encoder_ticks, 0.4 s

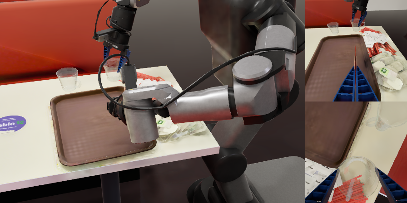R joints -22 -81 20 -121 108 -69 105, 369 -293 90, 30 16 -94, 46 -89 -1, 85. L joints -55 68 -59 -83 -30 -60 5, 386 99 151, -4 -90 -44, -100 4 0, 2. Camera 545 1001 739, -22 -82 -53, -97 26 0
1795,1127,2271,675,3275,1261,3238,85,1417,2819,1374,1101,1702,1361,2104,2

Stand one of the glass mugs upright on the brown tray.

1774,1097,2280,667,3248,1270,3247,71,1418,2813,1375,1112,1703,1357,2107,0
